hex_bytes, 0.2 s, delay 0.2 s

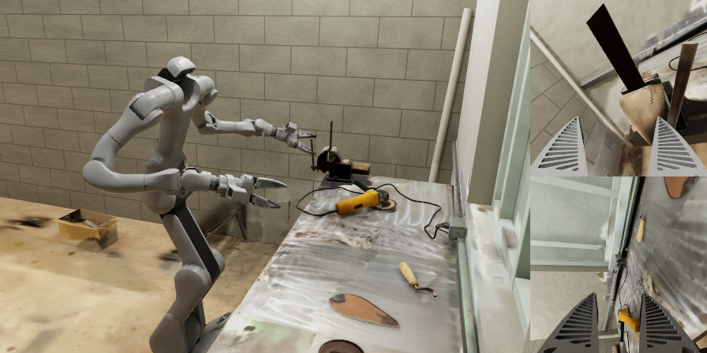R 57 657 1591, 95 26 17, -25 96 -9, 73. L 281 736 2544, 94 33 11, -9 53 -84, 120. Camera 911, 0 34 94, 100 0 0

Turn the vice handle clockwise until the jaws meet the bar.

80080080080080080060D7A38B77F97FC7DC77B00F
